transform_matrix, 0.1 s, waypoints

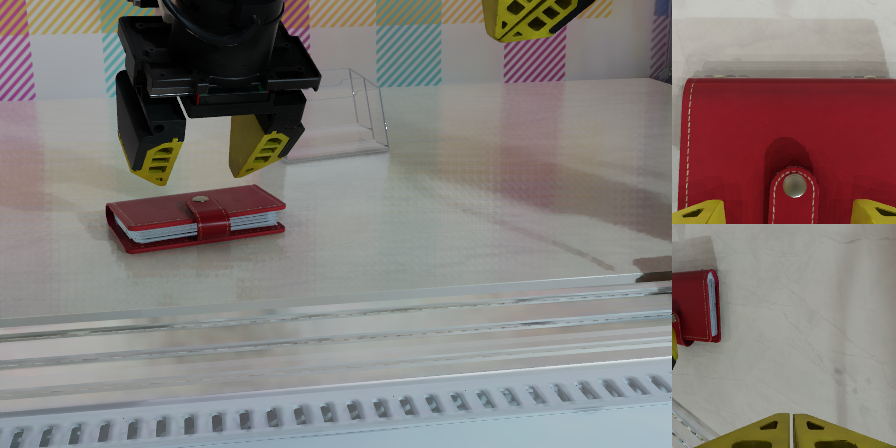R 218 -150 125, 10 59 -80, 23 -80 -55, 0. L 166 62 49, 48 17 -86, 30 -95 -3, 45. Camera -390 60 180, 94 -14 -30, -15 -99 -1
right matrix: 0.967 0.233 0.102 0.218 0.131 -0.800 0.585 -0.150 0.218 -0.552 -0.805 0.125; gripper: 0.000
left matrix: 0.828 0.296 0.475 0.166 0.243 -0.955 0.172 0.062 0.505 -0.027 -0.863 0.049; gripper: 0.045

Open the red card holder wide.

right matrix: 0.967 0.232 0.101 0.218 0.131 -0.801 0.584 -0.150 0.216 -0.552 -0.805 0.124
left matrix: 0.833 0.286 0.474 0.166 0.237 -0.958 0.160 0.059 0.500 -0.021 -0.866 0.041; gripper: 0.046
